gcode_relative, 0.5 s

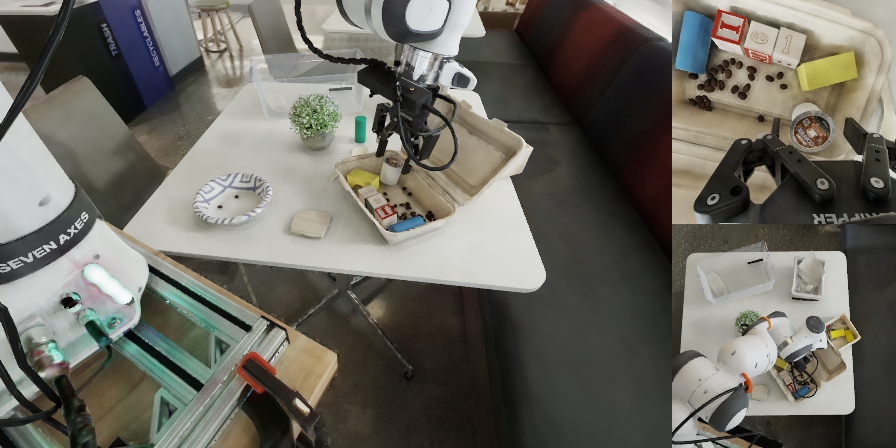R 508 -200 52, -18 13 -97, 34 94 6, 70. Camera -38 -400 441, 60 38 -70, 52 -86 -2

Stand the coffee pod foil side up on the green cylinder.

G91 G1 X0.0 Y0.0 Z0.4 A0.0 B0.0 C0.0 S70.0
